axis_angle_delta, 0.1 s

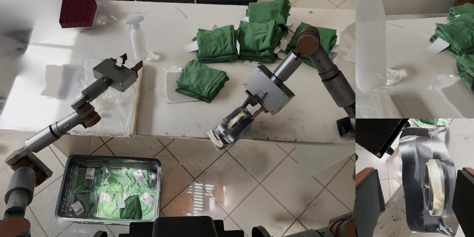R 440 -259 193, -26 39 -88, 83 56 1, 42. L 692 168 156, 79 -58 -22, -56 -82 13, 72. Camera -1 18 1033, 44 -3 -90, -3 -100 1

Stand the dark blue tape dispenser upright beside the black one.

right position: -0.9 4.5 -0.6; rotation: 0.09 0.18 0.98 2.5; gripper: 4.2
left position: 3.0 3.7 -1.5; rotation: 0.73 -0.60 0.32 5.7
